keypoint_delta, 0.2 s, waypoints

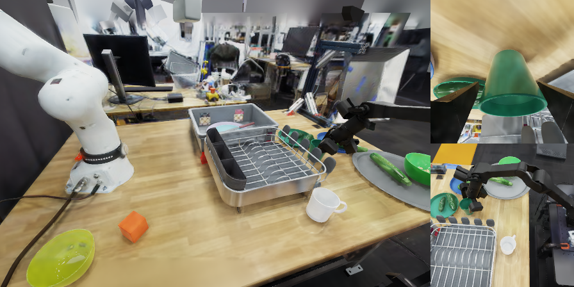R 469 435 623, -35 88 31, -66 0 -75, 85. Camera 493, 1 56 83, 100 -2 0

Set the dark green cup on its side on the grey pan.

R499509499502498506497500499
